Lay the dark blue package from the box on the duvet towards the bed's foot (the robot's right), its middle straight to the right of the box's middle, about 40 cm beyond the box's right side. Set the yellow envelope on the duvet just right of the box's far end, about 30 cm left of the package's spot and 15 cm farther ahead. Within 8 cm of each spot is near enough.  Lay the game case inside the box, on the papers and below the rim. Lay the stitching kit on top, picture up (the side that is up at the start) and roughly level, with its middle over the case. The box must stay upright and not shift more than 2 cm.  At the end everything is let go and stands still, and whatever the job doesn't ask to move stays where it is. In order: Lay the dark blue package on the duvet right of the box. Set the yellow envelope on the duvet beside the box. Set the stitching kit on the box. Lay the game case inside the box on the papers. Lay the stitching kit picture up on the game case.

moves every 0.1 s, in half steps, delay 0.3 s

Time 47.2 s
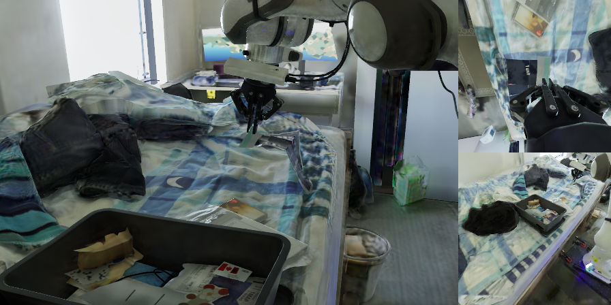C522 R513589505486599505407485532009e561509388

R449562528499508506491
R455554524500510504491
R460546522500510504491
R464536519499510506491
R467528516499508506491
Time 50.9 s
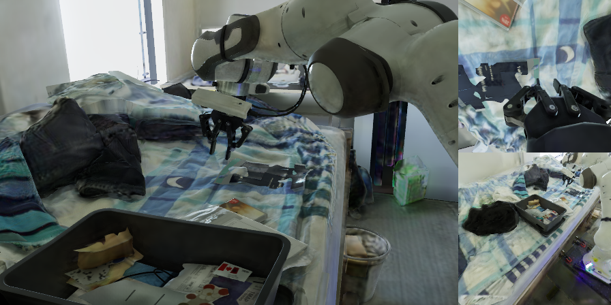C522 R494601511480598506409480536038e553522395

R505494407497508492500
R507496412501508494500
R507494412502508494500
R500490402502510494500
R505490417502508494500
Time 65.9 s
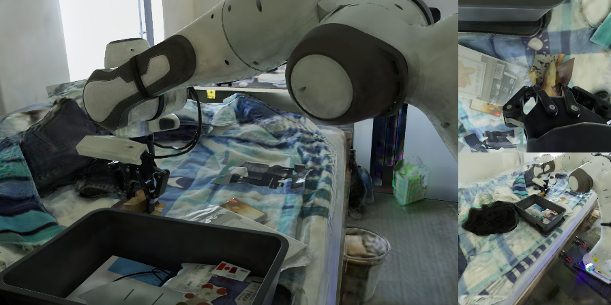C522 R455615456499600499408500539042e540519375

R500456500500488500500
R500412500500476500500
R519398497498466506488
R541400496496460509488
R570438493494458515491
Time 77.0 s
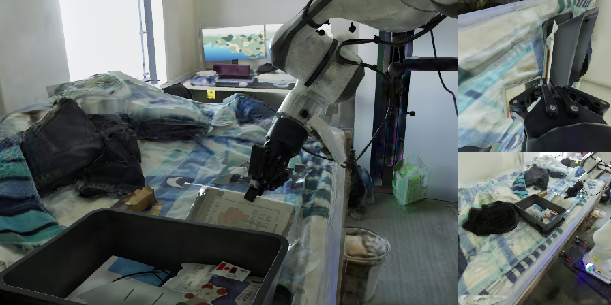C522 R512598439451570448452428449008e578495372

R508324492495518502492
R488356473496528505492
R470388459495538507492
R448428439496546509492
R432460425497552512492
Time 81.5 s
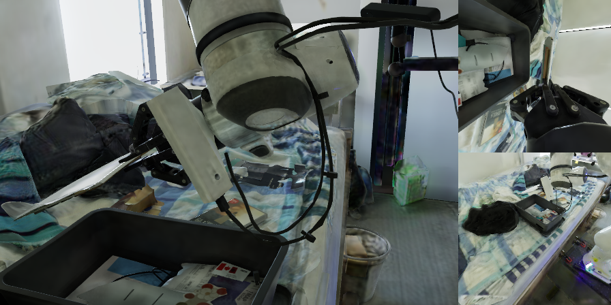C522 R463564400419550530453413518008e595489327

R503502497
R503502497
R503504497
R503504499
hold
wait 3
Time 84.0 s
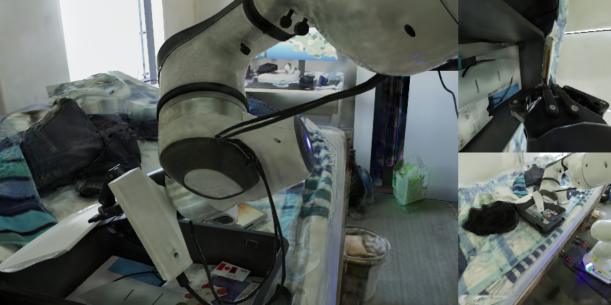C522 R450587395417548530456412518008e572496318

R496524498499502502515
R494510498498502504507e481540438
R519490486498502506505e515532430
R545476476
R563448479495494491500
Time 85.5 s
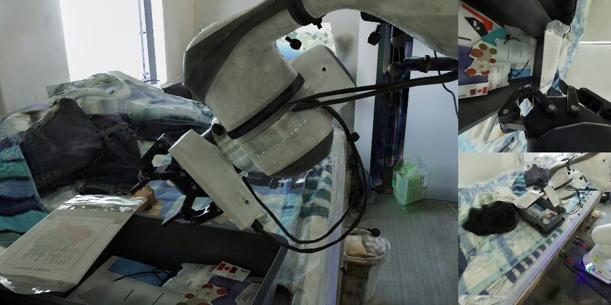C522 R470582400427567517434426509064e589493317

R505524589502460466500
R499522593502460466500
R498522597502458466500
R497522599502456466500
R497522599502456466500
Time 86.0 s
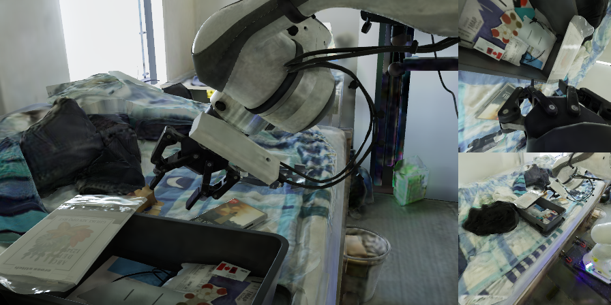C522 R477584412443582505418444488064e585491325

R498522601503454468500
R498522601503454468500
R498522601503454467500
R497522603503454467500
R495526602503454467500
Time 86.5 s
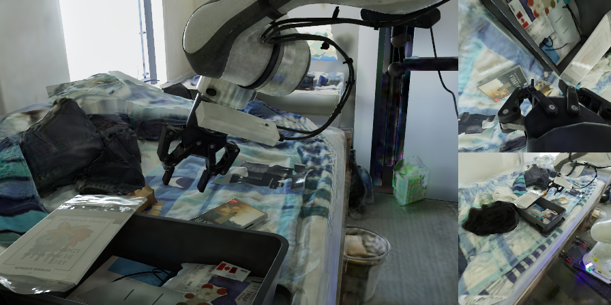C522 R481588430465594496414467461064e579490346

R497530603503454467500
R497542603504464471500
R496554601507474475500
R494558591507482479500
R494562576506488481500
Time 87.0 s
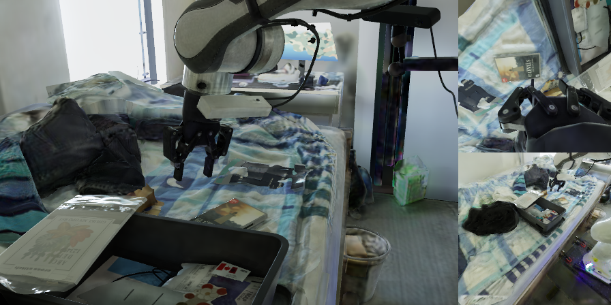C522 R484591446488599495423488437064e576494367

R492558564506494485500
R494552554506500487500e466538549
R495544548507502488500e468532539
R493538541507502490500
R493534536507502490500
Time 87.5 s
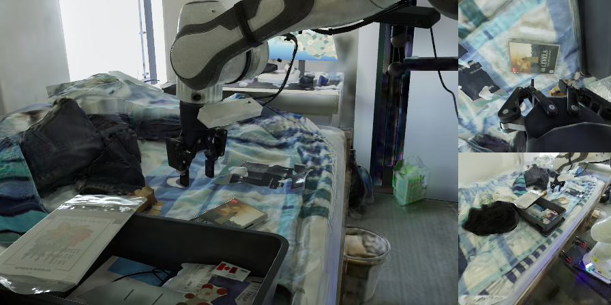C522 R485600458497600498429497430064e573499380

R494532534506504492500
R495532533508504492500
R495532533508504492500
R495532533508504492500
R492530529507504494500
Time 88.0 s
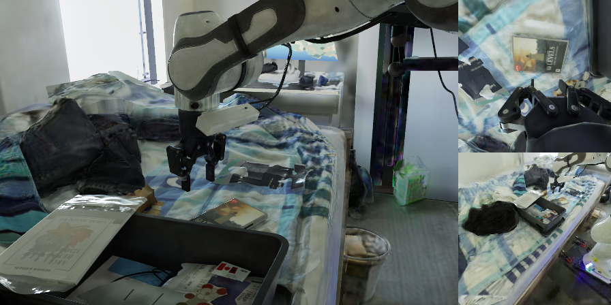C522 R485604461500600500429500430064e571502383

R491526527506504496500
R490522524506504496500
R490520524506504496500
R491520522506502496500
R491520522504502495500
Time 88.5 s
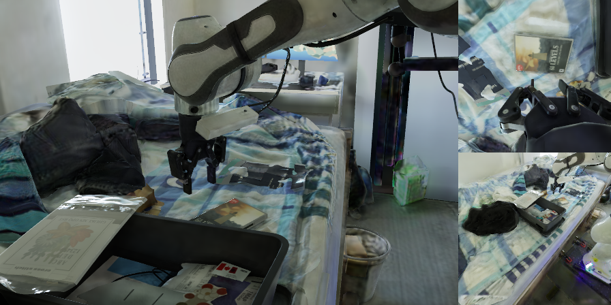C522 R486606463502600501429502430064e570503384

R490520518
R493514512
R495508507
R498500504
R502494501
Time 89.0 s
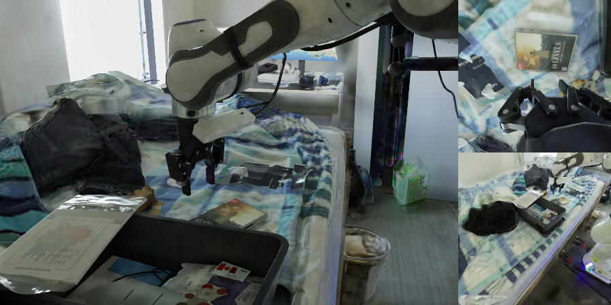C522 R485608465504600502428505430064e569504386

R503494499
R503496497
R504498495
R505498493
R505498493
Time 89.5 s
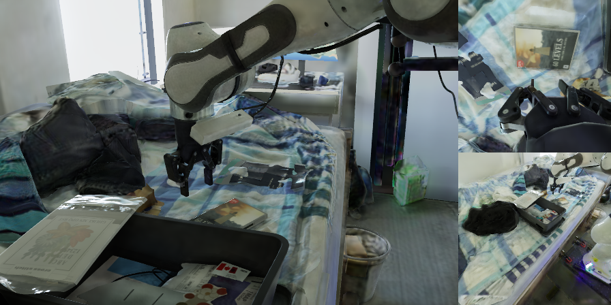C522 R484608466504600503428505431064e568505387

R504498495
R506498496
R506498496
R506498496
R506498496
R506498496
R504498495
R503498497
R503500497
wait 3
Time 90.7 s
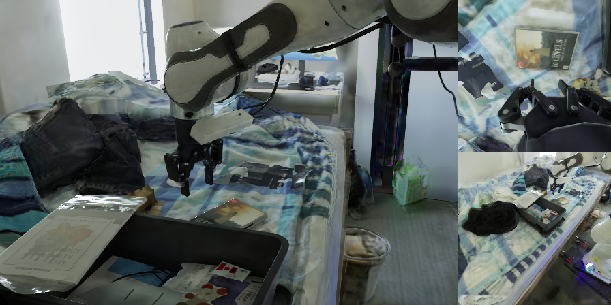C522 R484608466504600503428505431064e568505387

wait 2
R504528506503504499500
R508556512503506497500
R507574514505508498500
R497584516504506500500
R488582512504504502500
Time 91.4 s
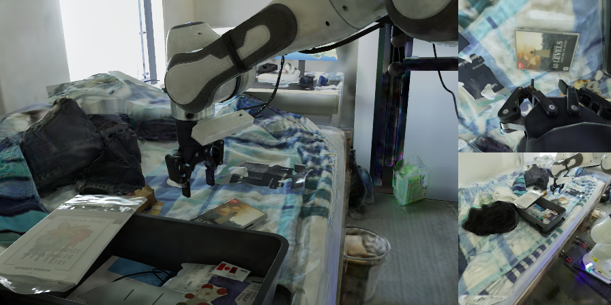C522 R486609465506600502428506431064e568505387

R482576512
R480554511
R480534511
R489518500
R498516490
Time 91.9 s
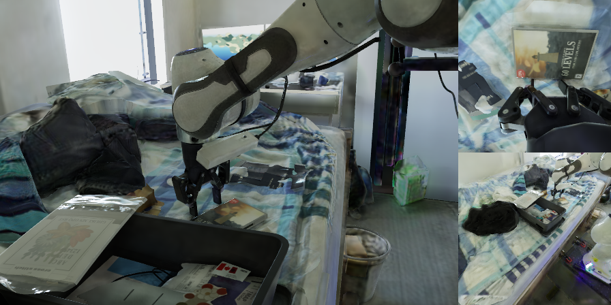C522 R489622466508600503426507433064e567508390

R503518473506486502500
R507518457506470502500
R516520442502454501500
R525520432500446500500
R535518434500444500500
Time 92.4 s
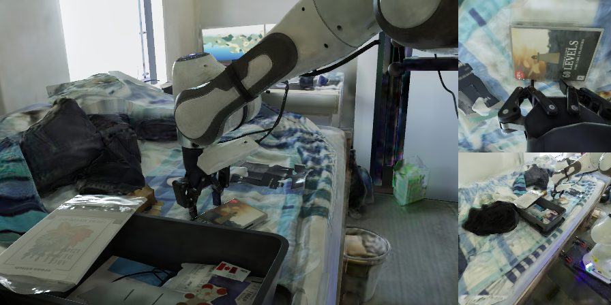C522 R489623465506600505429508430064e568507389

R542518433500444500500
R554516436499446502500
R561514435497450501500
R500500500500500500500
R500500500500500500500
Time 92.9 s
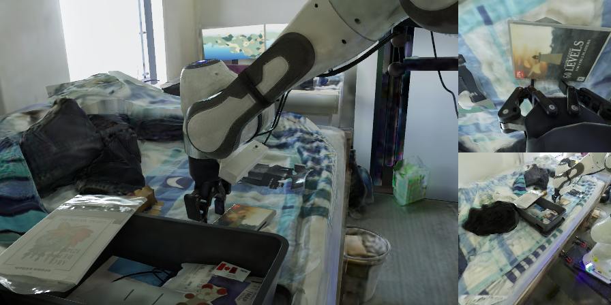C522 R493623456506600507450509414064e571502383

R491500505
R489502504
R489502504
R492498499499498502500
R495496496498496504500
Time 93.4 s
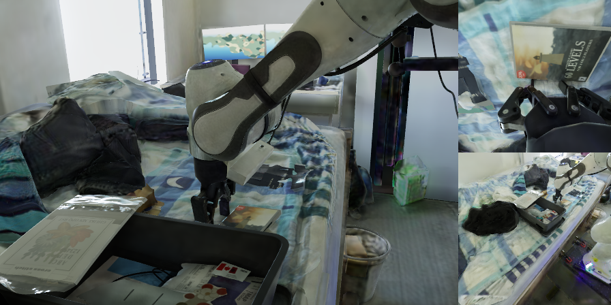C522 R495623455506600508453510412064e572500381

R503496488498488504500
R510496481498482504500
R523496471496476505500
R531498463495472507500
R538498462495472507500
R543496462494474508500
R545494465494478508500
R548494468495482507500
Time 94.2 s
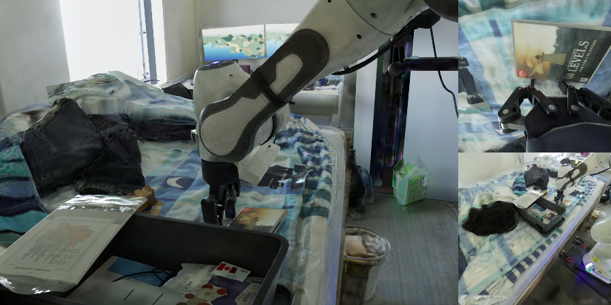C522 R501624451506600506464508407064e574498378

R551494472495488507500
R556498472496492505500
R545504476497494503500
R542504479497498503500
R535506480
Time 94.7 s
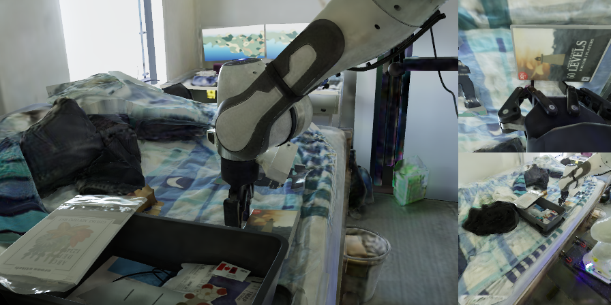C522 R509622447503600503471504404064e577494371

R534506482496500505500
R524506484
R522508485497500503500
R518508488
R515506489498502504500
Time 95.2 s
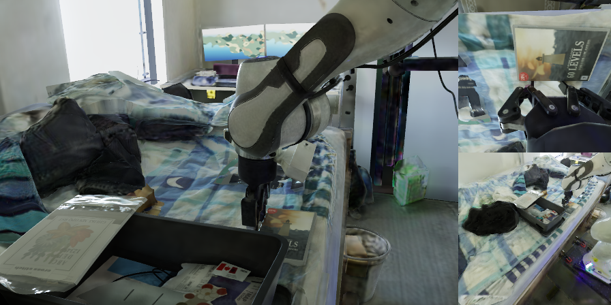C522 R516621446502600502470503405064e579492365

R517506490
R517506492498502504500
R517504492498502504500
R509504495
R503504497
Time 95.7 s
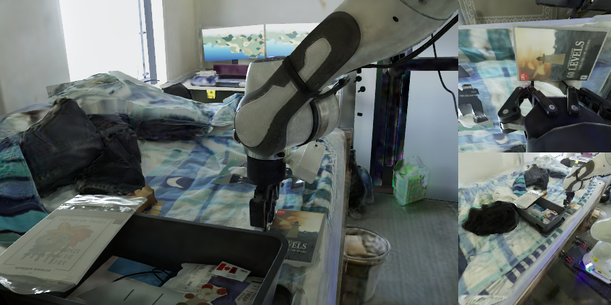C522 R521621444503600502467503406064e579491362

R499504497
R496504498498498506500
R496504498498498506500
R496504498
R496504498
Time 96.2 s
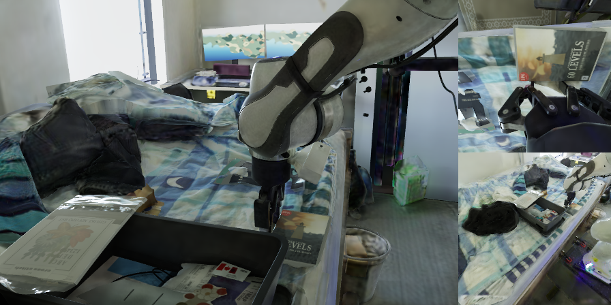C522 R522621444503600501465502406064e580491361

R496504500
R496504500
R496504500
R496504500
R496502500
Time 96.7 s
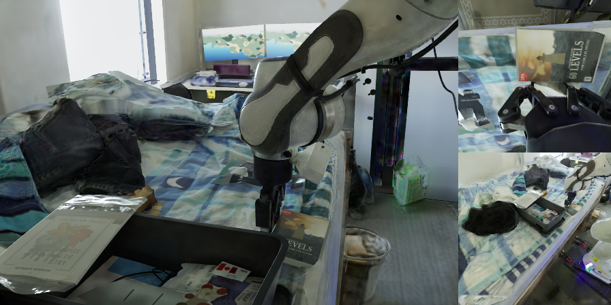C522 R522621444501600501466501406064e580491361

R496500500
R496500500
R496500500
R481490505500502500480
R467480510500504500480
R474440504499520502484
R486402498497536501494
R497402492492546509500
R511414489489548515500
R524442484486548522500
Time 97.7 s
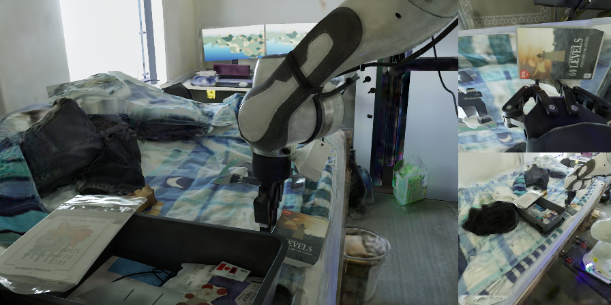C522 R521618444499600500461500408043e580490359

R535466480485546526500
R541482476484544528500
R541486474484542528500
R540484473484540528500
R538482473484540528500
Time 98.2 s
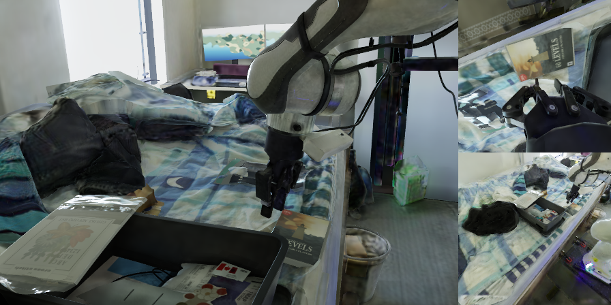C522 R524609442483598493436484425043e582489349

R537480470485538530500
R535480469485538530500
R535480469484538532500
R532480470482538532500
R532480470482538532500
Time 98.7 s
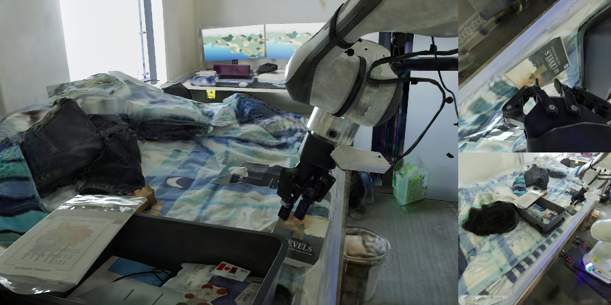C522 R533609438461592491423463448043e584488344

R531478472484538532500
R531478472484538532500
R531478472483538534500
R531478472483538534500
R531478474483538534500
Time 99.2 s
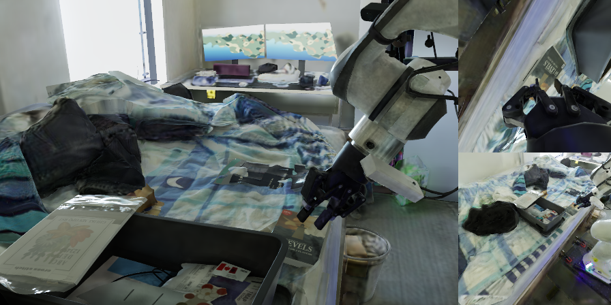C522 R540610434444582495422445472043e587488339

R527480477483538534500
R525482478485538535500
R518498484490538535500e522500485
R511512489496536531500e520498500
R501514492500528526500
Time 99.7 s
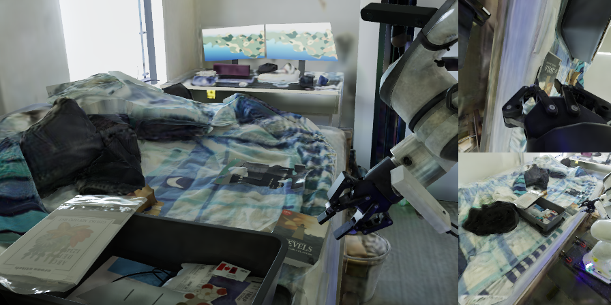C522 R549610429427568506432426502043e589488334

R493518495501520518500
R490518502501514513500
R490516509500512511500
R491516511501510509500
R491516511499508508500
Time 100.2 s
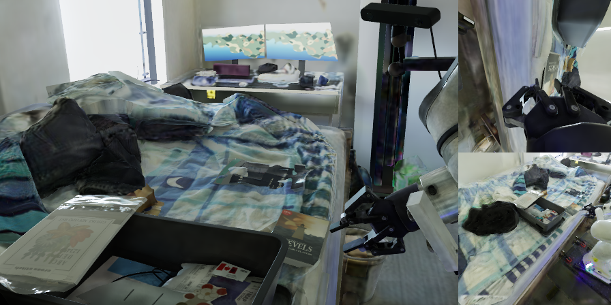C522 R552614427420556521445417514043e591488333

R491516511499508508500
R490516513499508508500
R488512512499506506500
R487506510
R486500512
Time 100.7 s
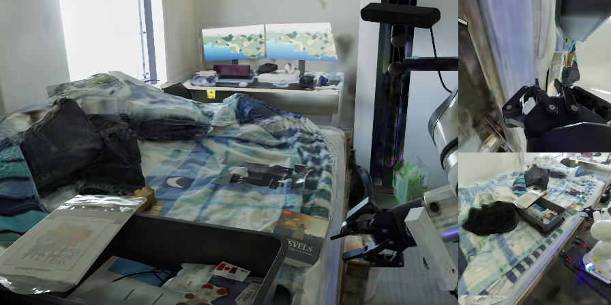C522 R552618427419552528451415517043e592488337

R486494512
R486492512
R486492512
R486492512
R488492512
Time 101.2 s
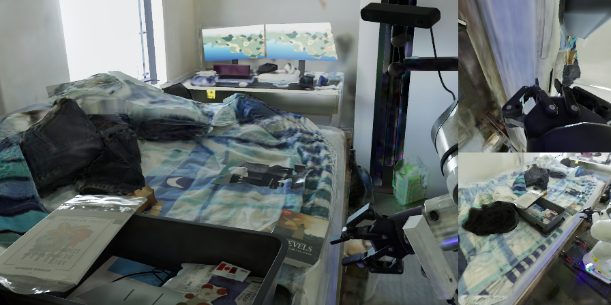C522 R552620427420551531452414519043e592488340

R491494511
R494496508
R498498506
hold
hold
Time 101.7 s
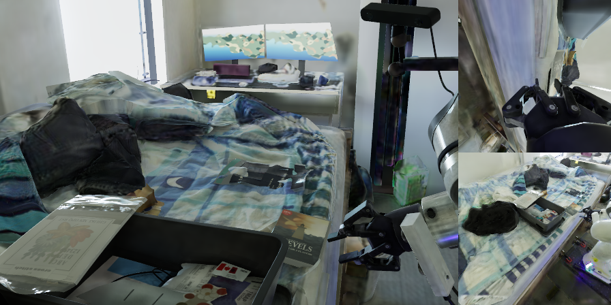C522 R551619428419550530453414517043e592488341

hold
hold
hold
hold
R485498504
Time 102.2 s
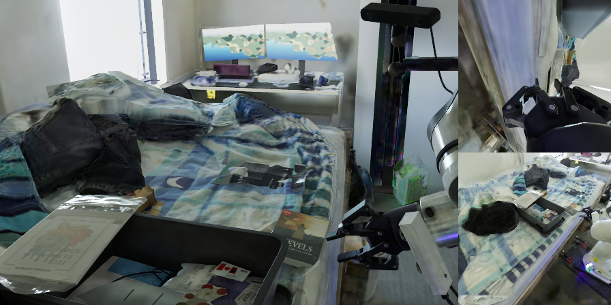C522 R550619428419550530453413518043e592488342

R475496509
R474496511
R469500511
R472502510
R474506511
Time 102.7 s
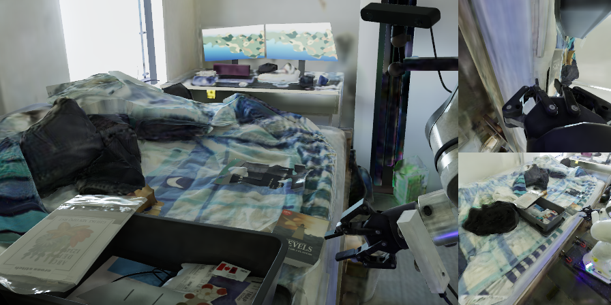C522 R548618429418549529454413518043e592488342

R483508508
R485510509
R487510510
R485510511
R483510510
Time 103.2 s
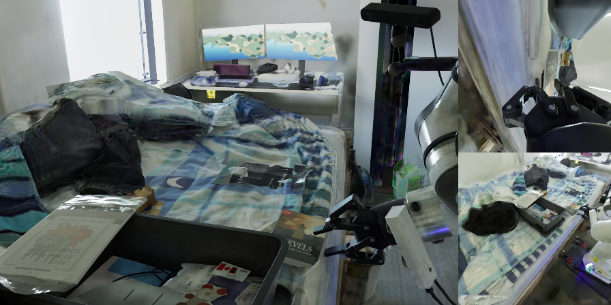C522 R544617430417548529455412518043e591488343

R488512508
R493512506
R498512506
R500510504
R500510504
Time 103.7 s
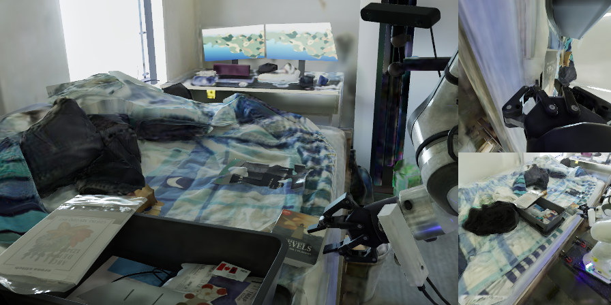C522 R541617431417548529455412518043e591488344

R499508502
R499506502
hold
hold
hold
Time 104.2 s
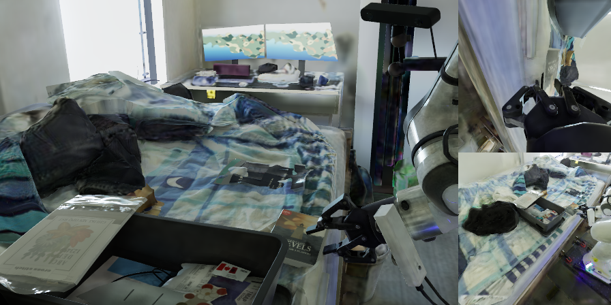C522 R541618432419550530454413518043e590488344

hold
hold
R500500500502500501460
R500500500502500501460
R501500498502500501460
R501500498502498501470
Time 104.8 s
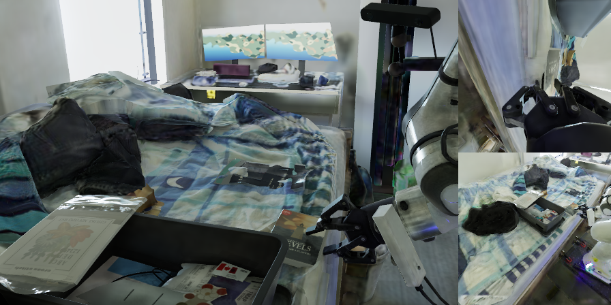C522 R541618432419550530453414519040e590488345

R502500496500498500477
R502502494500498500478
R502504494500498500479
R503504493500498500479
R503504493
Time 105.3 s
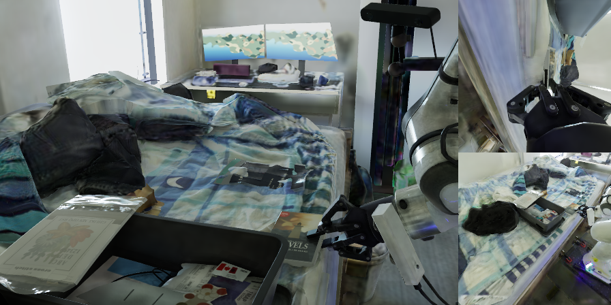C522 R541618432419550530454413518021e590488344

R503504493
R503504493
R503504493
R498480495
R494454498
R489428500
R486408498498496499481
R482378497496484494483
R483358493496474489488
R478346491498464488489
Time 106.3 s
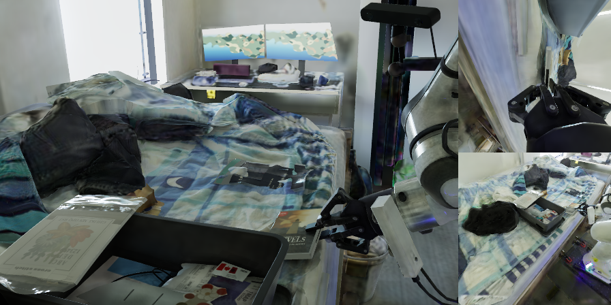C522 R539612434418548530455412517015e591488340

R471338486499458491489
R465348474499452493489
R464362467499448493490e520506478
R461386459497446492490e518498503
R455406452495446491490
